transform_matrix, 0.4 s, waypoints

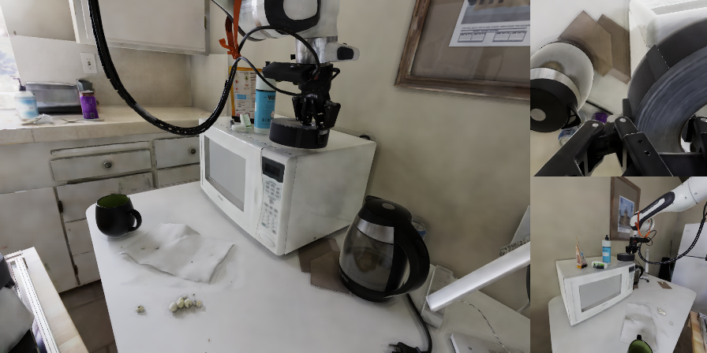R 622 -202 357, 16 -5 -99, 28 96 0, 44. Camera 65 -519 502, 71 59 -38, 66 -75 8
matrix: -0.946 0.284 0.156 0.622 0.280 0.959 -0.046 -0.202 -0.163 0.000 -0.987 0.357; gripper: 0.044

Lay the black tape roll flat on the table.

matrix: -0.927 0.340 0.157 0.549 0.334 0.941 -0.063 -0.236 -0.169 -0.006 -0.986 0.377; gripper: 0.004
